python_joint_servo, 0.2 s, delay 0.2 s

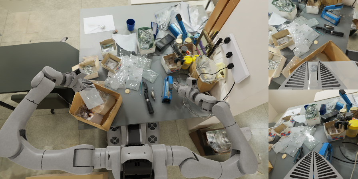R joints -141 -73 65 -129 118 -50 -23, 477 -293 263, 67 31 -67, 19 -95 -25, 0. L joints -93 79 170 -116 -57 48 -57, 448 273 329, 22 -44 -87, -88 -47 2, 27. Camera -12 19 1357, 38 -2 -92, -3 -100 1
right.servo_j([-2.455, -1.269, 1.130, -2.255, 2.054, -0.866, -0.410])
right.gripper.move(0.000)
left.servo_j([-1.630, 1.383, 2.960, -2.023, -0.992, 0.835, -0.998])
left.gripper.move(0.027)

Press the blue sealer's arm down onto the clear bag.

right.gripper.move(0.055)
left.servo_j([-1.633, 1.386, 2.963, -2.018, -0.992, 0.831, -1.004])
left.gripper.move(0.074)
